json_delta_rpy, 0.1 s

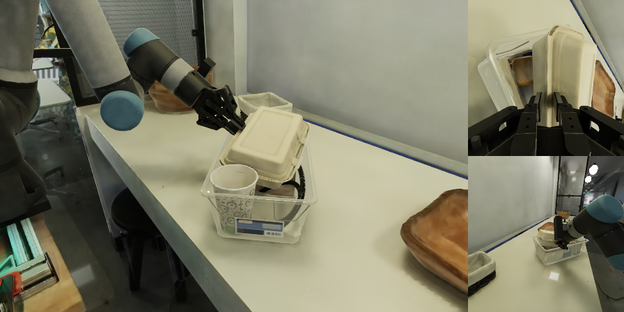R 461 -196 146, 42 -65 -64, 16 -64 75, 17. Camera 28 -678 402, 59 67 -46, 74 -67 -3

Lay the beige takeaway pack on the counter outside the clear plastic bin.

{}
